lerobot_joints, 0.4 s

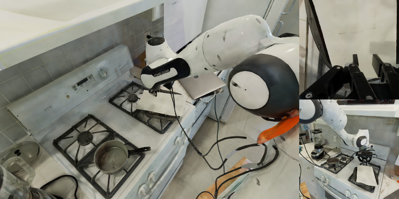R joints -5 12 2 -118 -11 139 -26, 621 -59 164, 14 -13 -98, -51 84 -18, 26. Camera 75 339 786, 59 -38 -71, -55 -83 -1
{"j1.pos": -5.2, "j2.pos": 12.3, "j3.pos": 1.6, "j4.pos": -117.6, "j5.pos": -11.0, "j6.pos": 138.7, "j7.pos": -26.3, "grip.pos": 31}

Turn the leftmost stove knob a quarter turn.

{"j1.pos": 6.5, "j2.pos": -1.8, "j3.pos": 4.3, "j4.pos": -140.0, "j5.pos": -39.8, "j6.pos": 149.0, "j7.pos": 25.3, "grip.pos": 30}
